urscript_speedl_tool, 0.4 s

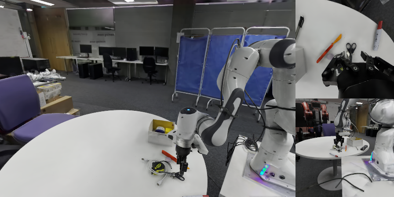R 194 620 569, 0 100 -2, 2 -2 -100, 66. Camera 681, 1 37 93, 100 -4 0

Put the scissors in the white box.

speedl(in_tool([-0.001, 0.002, 0.001, 0.00, -0.01, -0.01]), a=5)
rq_move(64)
